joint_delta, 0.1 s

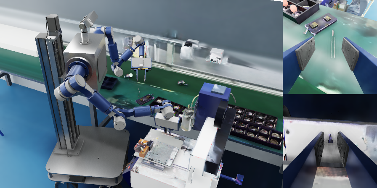R joints -52 96 78 -55 16 86 -62, 519 -115 3, 7 25 -97, 97 -26 0, 23. L joints -97 -89 62 -123 -65 132 68, 297 316 136, 6 -76 -64, -100 -8 0, 50. Camera 496 -1560 1296, -9 82 -56, 99 10 0

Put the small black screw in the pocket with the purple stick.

R502502501511499492498495 L500500500500500500500501
